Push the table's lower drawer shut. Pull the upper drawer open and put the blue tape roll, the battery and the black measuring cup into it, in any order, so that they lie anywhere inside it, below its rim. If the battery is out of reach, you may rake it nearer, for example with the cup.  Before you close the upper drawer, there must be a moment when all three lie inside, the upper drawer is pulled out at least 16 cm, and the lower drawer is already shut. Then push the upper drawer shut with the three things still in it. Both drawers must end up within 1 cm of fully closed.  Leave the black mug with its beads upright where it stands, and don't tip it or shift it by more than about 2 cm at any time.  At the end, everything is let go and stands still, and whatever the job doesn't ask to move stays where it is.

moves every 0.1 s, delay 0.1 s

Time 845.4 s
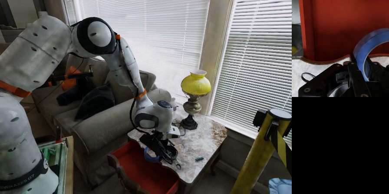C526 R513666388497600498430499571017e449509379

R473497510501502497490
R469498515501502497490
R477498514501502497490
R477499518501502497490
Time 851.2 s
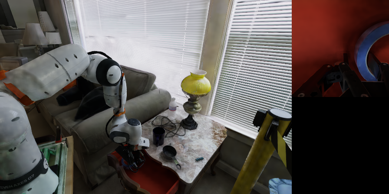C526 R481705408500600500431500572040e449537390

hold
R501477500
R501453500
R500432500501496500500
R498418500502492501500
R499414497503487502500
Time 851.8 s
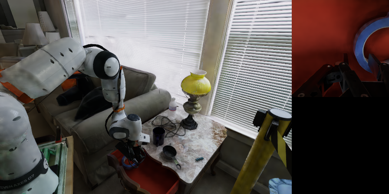C526 R483691409503600500429502571040e447526388

R501414492504483502500
R514427484504478502500
R526440479505475502500
R536460475505475502505
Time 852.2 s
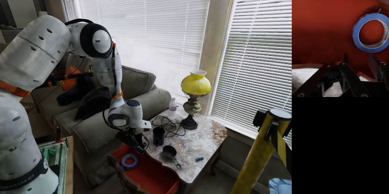C526 R487669408504600505417500557040e445508381

R541475475505476502505
R537486480505479502505
R536491485506480502500e530497462
R538493490506479502500e529500463
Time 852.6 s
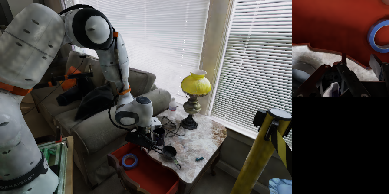C526 R499662398502600508408499538045e451501369

R537494495506481501500
R543494494507480501500
R545495493507479501500
R542496494507481501500
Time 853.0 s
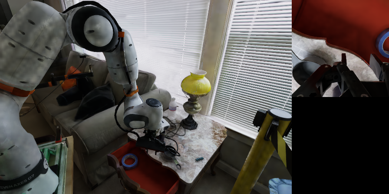C526 R510660394500599512402498520045e458501360

R545500493507480500500
R547503492507479500500
R544507494506481500500
R547511493506481500500
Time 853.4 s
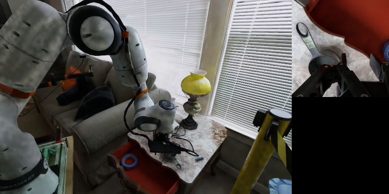C526 R521658389498599516400498502045e463502352

R546514494507481500500
R544515495507481500500
R535513499506486501500
R531513500505488501500
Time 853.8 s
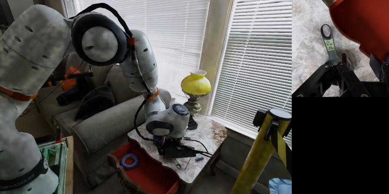C526 R531659385495598519401498486045e467506347

R528512502505489500500
R526511503505490500500
R525510502505491500500
R523509501505492500500
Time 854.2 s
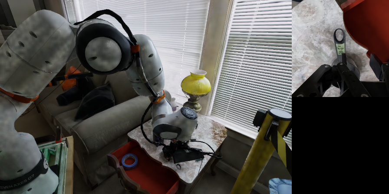C526 R536661384494598521403499478045e470509344

R521509500504493501500
R520508500504493501500
R519508501504493501500
R519508501504493500500
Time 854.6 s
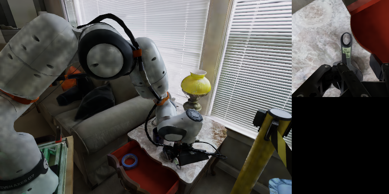C526 R539661383493597521404499473045e472512343

R516508502504495500500
R513507503504496500500
R511507504504497501500
R510506504503497501500
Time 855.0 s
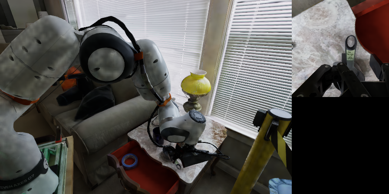C526 R541662382493597522405500470045e473513342

R510505504503497501500
R509505504503498501500
R509505503503498500500
R507504501
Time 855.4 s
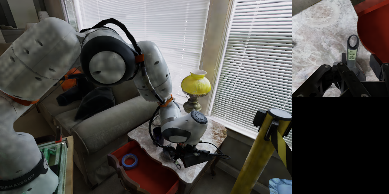C526 R542663383492597523405499468045e473515341

R504503501
hold
R499499502
R498498502
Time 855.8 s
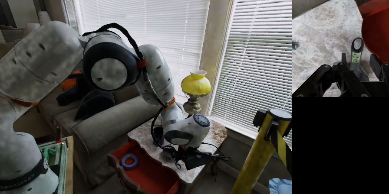C526 R544664383492597525405500468045e474516340

R498498501
R498498499
R499498499
R499498499
R499498499
R499498499
R499498499
R499498499
R498498499
R498498499
R498498499
R498499499
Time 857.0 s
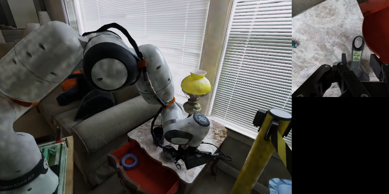C526 R544663384492596525405500468045e474516340

R498499498
R498500498
hold
hold
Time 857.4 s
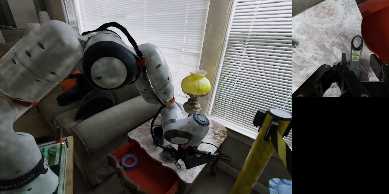C526 R543663383491597525405500468045e474516340

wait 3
R500510502
R499518504
R499524505
R500528505
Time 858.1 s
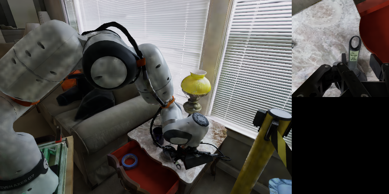C526 R542665384490597524405499467045e474516341

R503525504
R507523503
R510520503
R511519504
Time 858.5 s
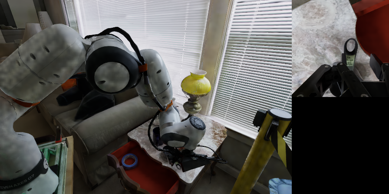C526 R540669384490597524405498468045e475519342

R511519504
R511519504
R511519504
R511519504
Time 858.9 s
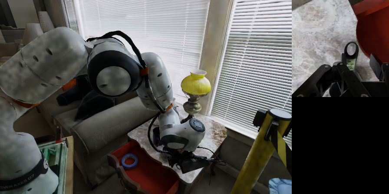C526 R540672384490597524405498468045e476521342

R511516504
R511514504
R511512504
R511511504
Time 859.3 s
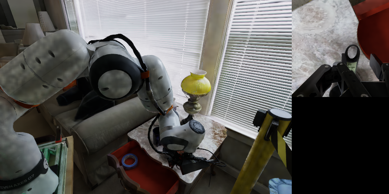C526 R540673384490597524405498468045e476522342

R510510503
R510510503
R508510503
R506508503
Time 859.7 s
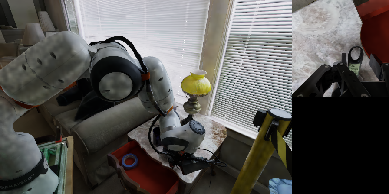C526 R542675384491597524405499468045e477524342

R503504502
R502501501
R500498501
R500497500
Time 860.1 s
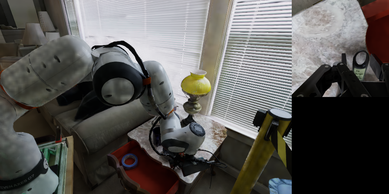C526 R543677385492597524405500468045e477526342

R499497500
R498497500
R498498500
R497498500
R497498500
R498498500
R498498500
R498498499
R498498499
R498498499
R498498499
R498498499
R498498499
R498498499
